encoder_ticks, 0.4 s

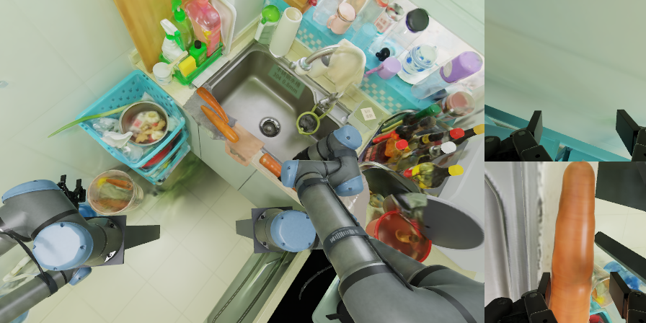R joints -93 -72 -152 -55 110 125, 204 -354 881, -15 36 -92, -73 59 34, 57. L joints 39 -179 -137 -34 36 60, 264 531 624, 99 6 -11, 8 35 93, 71. Camera 34 -57 1748, 25 -15 -96, -6 -99 14
991,1225,317,1417,3300,3474,57,2496,12,490,1665,2460,2732,71

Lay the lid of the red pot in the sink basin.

990,1274,345,1341,3300,3473,56,2496,12,490,1665,2460,2732,70
